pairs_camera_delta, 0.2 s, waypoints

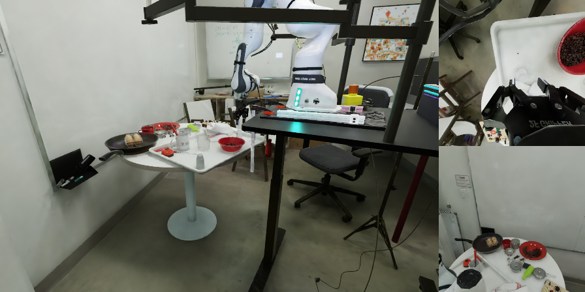R 142 -148 1414, 3 93 36, -71 27 -65, 59. Camera 473, -1 -94 -35

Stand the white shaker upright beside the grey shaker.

position x=-5 y=+6 z=+9 rotation rx=-0.5 ry=-2.2 rz=+0.3 grip=-1
